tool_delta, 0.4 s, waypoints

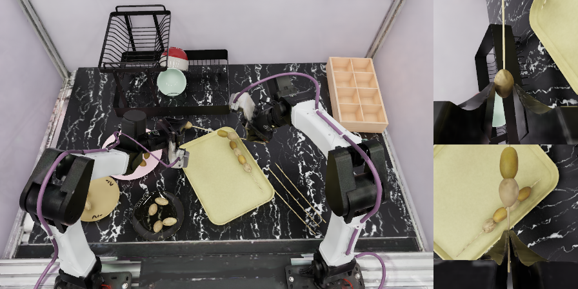R 87 826 537, -64 75 18, 26 0 97, 2. L -110 831 584, 82 32 47, -15 91 -38, 22. Camera 956, -1 85 53, 100 1 0

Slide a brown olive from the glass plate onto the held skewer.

R501500500500500500498 L513500513501496498498
